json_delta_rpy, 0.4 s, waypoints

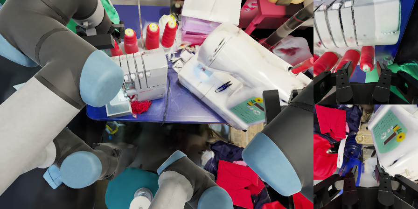R 290 -345 714, 9 -49 -87, 98 17 0, 34. L 430 237 681, 25 7 -97, -35 94 -3, 48. Camera 148 6 1112, 24 5 -97, 24 -97 1

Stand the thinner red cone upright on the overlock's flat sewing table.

{"right": {"rotation": {"roll": 0.0, "pitch": 0.0, "yaw": -0.1}, "grip": 0.41}, "left": {"position": {"x": 23.3, "y": 17.9, "z": -3.5}, "rotation": {"roll": 1.2, "pitch": 1.3, "yaw": -13.1}}}
